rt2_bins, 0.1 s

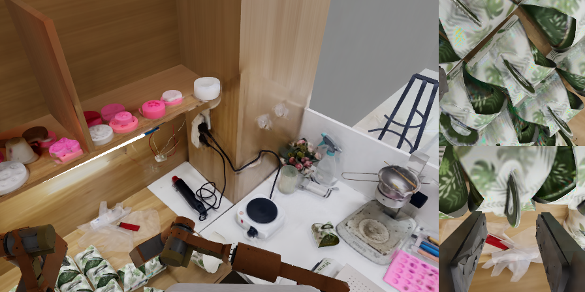R 531 230 98, 29 43 -86, -67 73 14, 26. L 432 453 110, 24 2 -97, 97 -2 24, 84. Camera 5 18 944, 77 2 -64, 2 -100 0

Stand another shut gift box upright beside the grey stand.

0 130 130 124 128 128 127 186 128 128 128 128 128 128 1
